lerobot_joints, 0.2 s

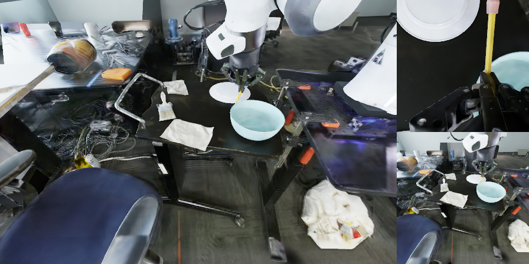R joints 64 24 -51 -149 1 152 -58, 383 -9 126, -14 -36 -92, -94 35 0, 6. Camera 461 485 386, 10 -72 -69, -99 -12 -1
{"j1.pos": 63.7, "j2.pos": 24.1, "j3.pos": -50.5, "j4.pos": -149.4, "j5.pos": 1.1, "j6.pos": 152.4, "j7.pos": -58.4, "grip.pos": 7}

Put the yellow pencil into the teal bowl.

{"j1.pos": 72.0, "j2.pos": 21.9, "j3.pos": -54.9, "j4.pos": -151.5, "j5.pos": -1.4, "j6.pos": 147.9, "j7.pos": -50.2, "grip.pos": 0}
